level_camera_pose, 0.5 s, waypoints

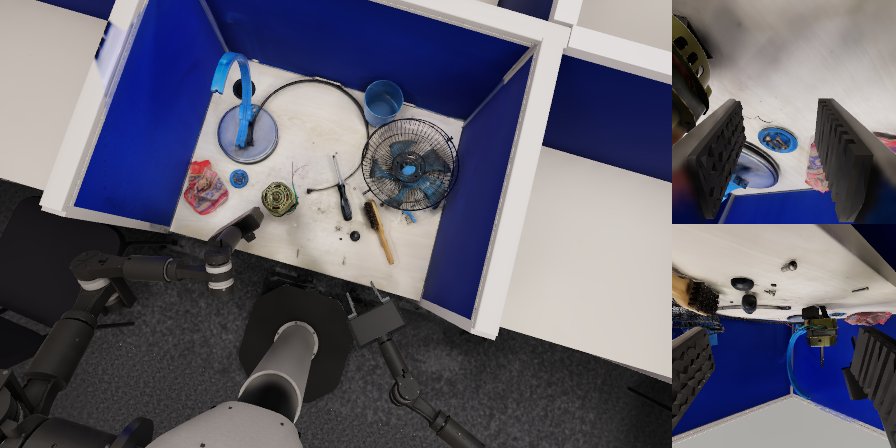R 77 1140 -93, -40 40 83, -90 1 -43, 70. L -259 1138 124, 1 91 41, -84 23 -49, 35. Camera 1228, 0 100 9, 100 0 0
R519785227460540583410501457070 L435785281501591541416523451035

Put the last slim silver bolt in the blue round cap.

R518785227460539583410500456070 L463792259504587548400506498036
